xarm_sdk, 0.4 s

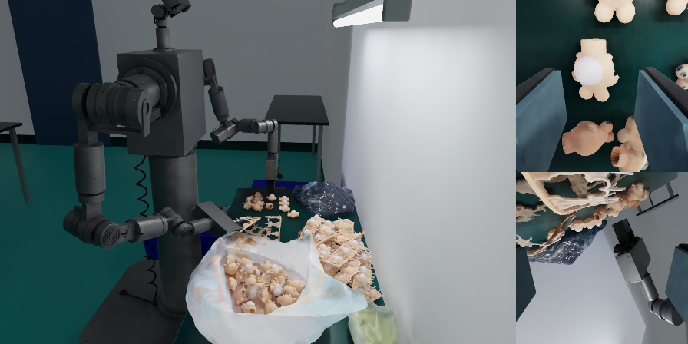R 200 32 86, 40 89 -24, -78 46 42, 74. L 310 370 58, -1 -3 -100, 0 -100 3, 36. Camera 418 -1214 715, -10 93 -34, 99 10 0
right.set_servo_cartesian([199.7, 32.0, 85.9, 119.9, 61.2, -177.3])
right.set_gripper_position(766)
left.set_servo_cartesian([310.1, 370.3, 58.3, 178.2, 0.7, -0.1])
left.set_gripper_position(377)

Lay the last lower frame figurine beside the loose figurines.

right.set_servo_cartesian([200.8, 17.6, 181.5, 119.8, 61.3, -177.6])
right.set_gripper_position(758)
left.set_servo_cartesian([338.5, 437.2, 146.2, 165.3, 0.2, -0.2])
left.set_gripper_position(376)
